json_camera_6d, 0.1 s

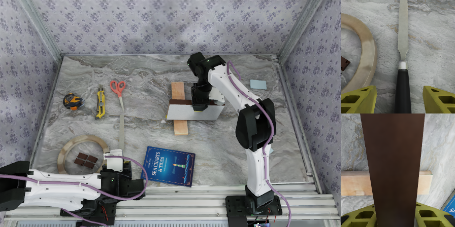R 105 -34 989, -13 50 86, 5 87 -50, 22. L -198 195 921, -11 -32 94, 99 -10 8, 44. Camera 971, 0 -49 -87
{"right": {"position": [0.105, -0.034, 0.989], "rotation": [0.991, 0.023, 0.133, 0.047, 0.867, -0.496], "gripper": 0.022}, "left": {"position": [-0.198, 0.195, 0.921], "rotation": [-0.064, -0.944, -0.325, 0.992, -0.096, 0.084], "gripper": 0.044}}

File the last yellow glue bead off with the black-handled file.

{"right": {"position": [0.104, -0.033, 0.994], "rotation": [0.991, 0.019, 0.136, 0.051, 0.867, -0.495], "gripper": 0.000}, "left": {"position": [-0.195, 0.191, 0.921], "rotation": [-0.072, -0.925, -0.374, 0.993, -0.102, 0.060], "gripper": 0.044}}
